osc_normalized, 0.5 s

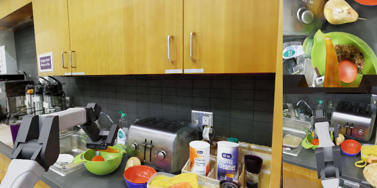R 558 312 134, 61 17 -77, -73 -26 -63, 31. Camera 0 -399 477, 78 61 -11, 61 -79 -3

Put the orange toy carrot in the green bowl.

[0.005, 0.029, -0.116, -0.010, 0.037, 0.000, 1.00]
